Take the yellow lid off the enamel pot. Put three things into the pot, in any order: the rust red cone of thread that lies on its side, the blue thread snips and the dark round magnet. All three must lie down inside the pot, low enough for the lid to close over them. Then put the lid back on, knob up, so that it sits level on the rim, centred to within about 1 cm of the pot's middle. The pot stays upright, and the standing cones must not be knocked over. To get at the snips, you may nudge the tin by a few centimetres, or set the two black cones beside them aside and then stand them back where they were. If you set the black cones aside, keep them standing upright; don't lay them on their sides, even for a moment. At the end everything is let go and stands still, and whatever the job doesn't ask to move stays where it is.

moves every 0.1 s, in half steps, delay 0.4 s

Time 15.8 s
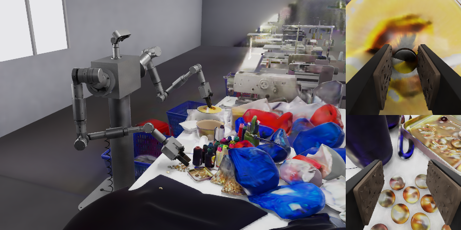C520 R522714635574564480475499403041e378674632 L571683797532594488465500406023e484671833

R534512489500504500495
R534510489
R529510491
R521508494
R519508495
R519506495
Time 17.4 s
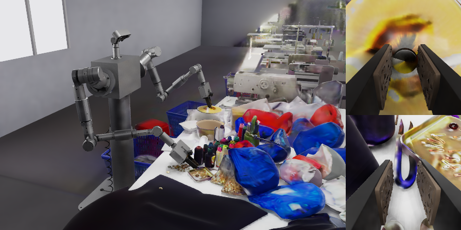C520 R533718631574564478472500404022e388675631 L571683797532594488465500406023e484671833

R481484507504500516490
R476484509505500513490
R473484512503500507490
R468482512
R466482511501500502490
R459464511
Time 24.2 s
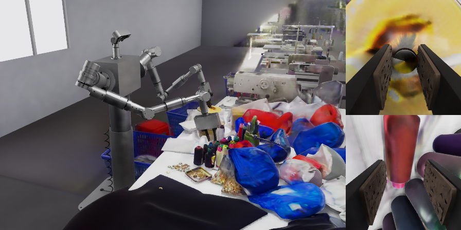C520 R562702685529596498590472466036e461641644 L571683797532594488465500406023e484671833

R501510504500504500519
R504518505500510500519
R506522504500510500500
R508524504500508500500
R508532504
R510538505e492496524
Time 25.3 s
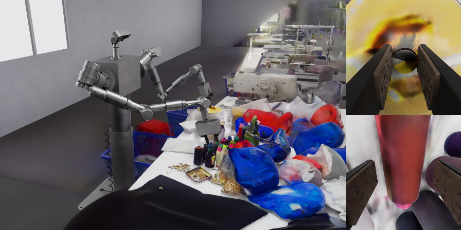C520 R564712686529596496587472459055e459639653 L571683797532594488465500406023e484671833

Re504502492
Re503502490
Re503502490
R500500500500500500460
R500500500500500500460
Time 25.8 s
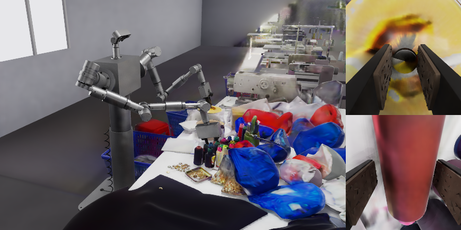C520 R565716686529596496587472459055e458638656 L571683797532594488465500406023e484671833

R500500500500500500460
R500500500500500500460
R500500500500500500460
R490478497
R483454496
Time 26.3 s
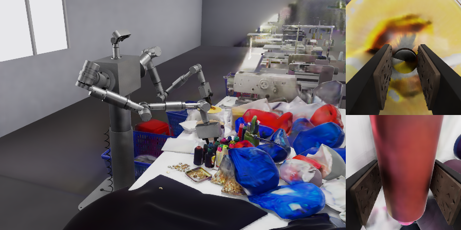C520 R565716686529596496587472459044e458638656 L571683797532594488465500406023e484671833

R476444494
R476434494503502501490
R466416494505504507490e496512489
R460392496507504506490e504504483
R473404525522508509490
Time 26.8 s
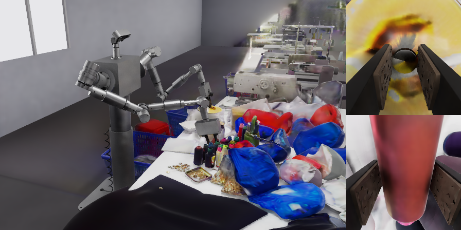C520 R563708685529596497587472459044e456640657 L571683797532594488465500406023e484671833

R489422551538512511490
R503442576550510513490
R511454592556512513490e529478470
R513458598556512513490e528492445
R516460590554512514490
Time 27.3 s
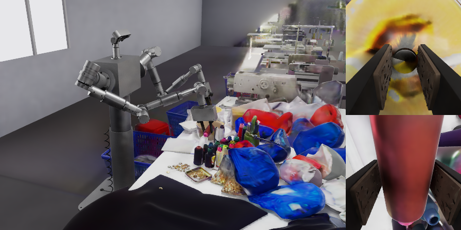C520 R554686688523597508586484452044e455641656 L571683797532594488465500406023e484671833

R517478596543510507490
R517494603533508498490
R515524603508504480490
R514546601486504463490
R507544581484502468490
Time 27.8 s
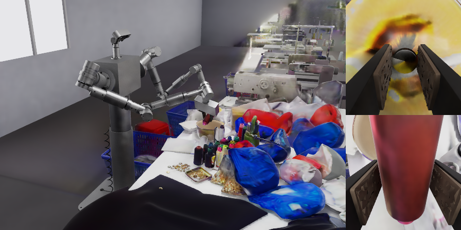C520 R558674715518581555579522443044e460638651 L571683797532594488465500406023e484671833

R503534559490502478490e480516514
R502516527496502489490e493510498
R498506505
hold
hold
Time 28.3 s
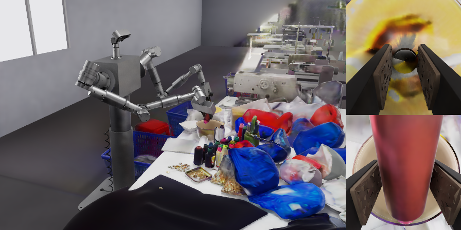C520 R561682739538576552581501441044e454642659 L571683797532594488465500406023e484671833

hold
R500528500497508503490
R501556502493516505490
R500568500495510504490
R499570503
R500568500
R500562500
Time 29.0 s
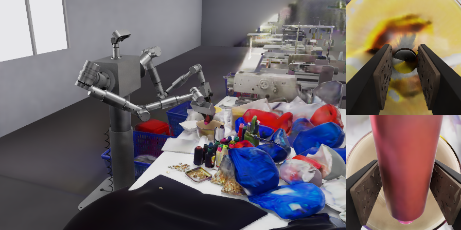C520 R562688739541578547577499436044e453643659 L571683797532594488465500406023e484671833

R498550501
R500538500
R500520500e505500492
R500504500e505502490
hold
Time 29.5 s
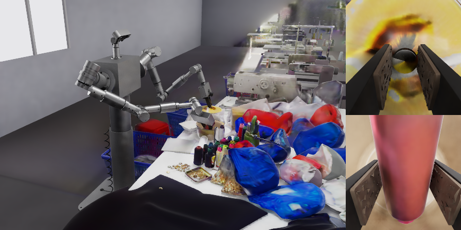C520 R562706740540579546576500435044e452644660 L571683797532594488465500406023e484671833

hold
hold
R500500500500500500516
R500500500500500500516
R500500500500500500510
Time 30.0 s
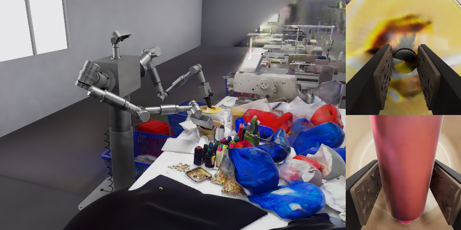C520 R561709740540579547576500435044e452644659 L571683797532594488465500406023e484671833

hold
hold
hold
R497474499
R496448495
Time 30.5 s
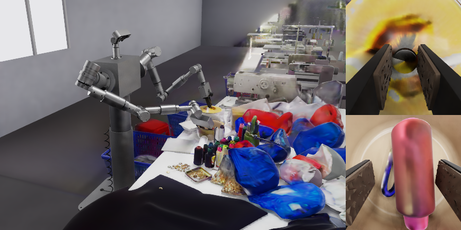C520 R561709740540579547576500435060e452644659 L571683797532594488465500406023e484671833

R491430486
R488418479
R470428449499504498500
R454446423500510500500
R447460409500512500500e454558447
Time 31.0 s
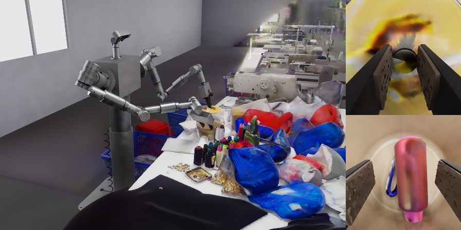C520 R560698739540579547576500435060e450647657 L571683797532594488465500406023e484671833

R442466402500512500500e455554438
R446472407498510501500
R452472418498510501500
R464478437500508500500
R474484454500506500500
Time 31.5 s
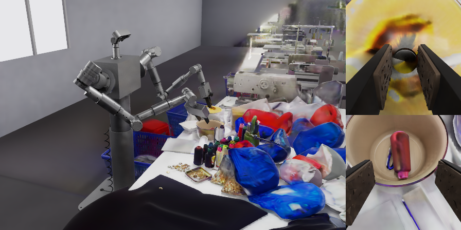C520 R549682720544578544571499429060e442657649 L571683797532594488465500406023e484671833

R487492477e494508479
R498500494e503502484
hold
hold
hold
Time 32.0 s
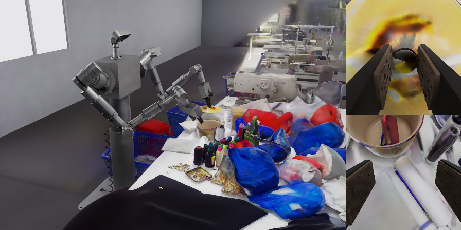C520 R540677705547579540566499425060e434663641 L571683797532594488465500406023e484671833

L496502467
L493504434
L486504400
L484506378
L482506366
L483504363
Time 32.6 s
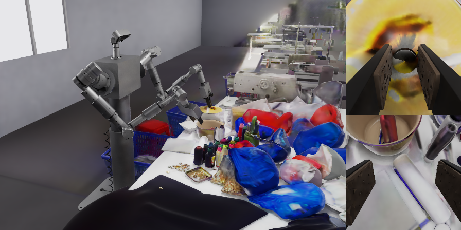C520 R540677705547579540566499425060e435663640 L571683793532594488466500406023e485671830

L484504371
L485502380
L489508412
L494512443
L496524472
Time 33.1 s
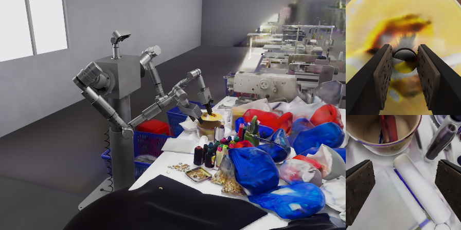C520 R540677705547579540566499425060e435663640 L567685761532594488466500406023e488671813

L499530492
L498528501
L499522503
L500512500
hold
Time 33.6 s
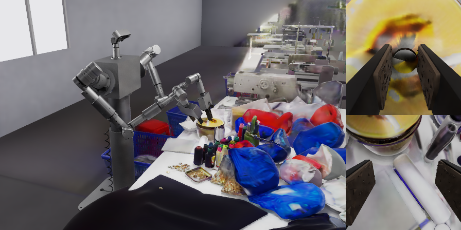C520 R540677705547579540566499425060e435663640 L566688743532594487465499406023e489670804

hold
hold
hold
L500500500500498500518
L500500500500498500518
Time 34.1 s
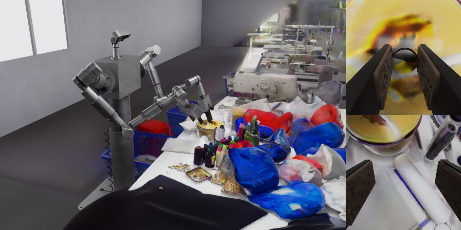C520 R540677705547579540566499425060e435663640 L566692743532594488465500406023e487671805

L500500500500500500510
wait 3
L491472505
L485444510
L470432528
L455430547
L459444545
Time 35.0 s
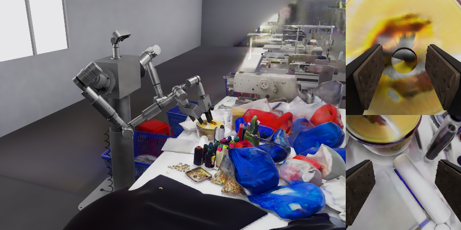C520 R540677705547579540566499425060e435663640 L565691744532594488466500406040e487671805

L468458535
L484480519
L495496504
hold
hold
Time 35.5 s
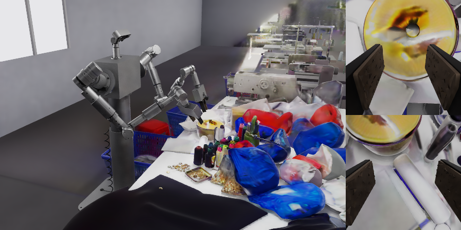C520 R540677705547579540566499425060e435663640 L555674752532594487466499406040e488670804

hold
hold
hold
hold
hold
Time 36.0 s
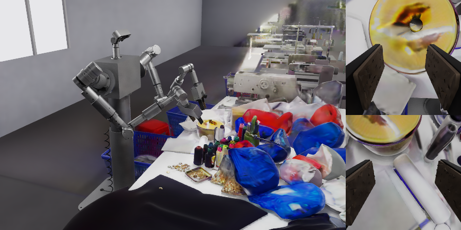C520 R540677705547579540566499425060e435663640 L554673753532594487466499406040e488670804

hold
hold
hold
hold
hold
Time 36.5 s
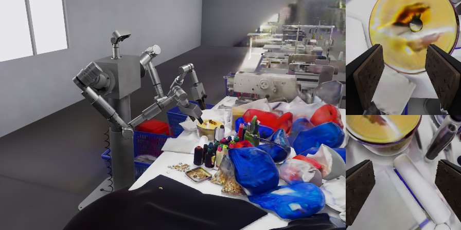C520 R540677705547579540566499425060e435663640 L554673753532594487466499406040e488670804

done
